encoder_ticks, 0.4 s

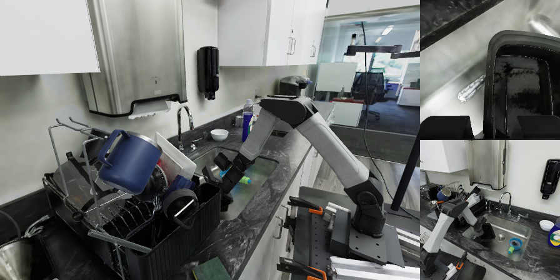R joints -4 136 71 5 -26 -48, 458 10 75, 46 41 -79, 74 -66 9, 11. Camera 97 573 620, 53 -77 -35, -82 -57 -1
1997,3601,2851,2102,1750,1504,11

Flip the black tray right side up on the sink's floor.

1961,3660,2845,2149,1801,1394,0
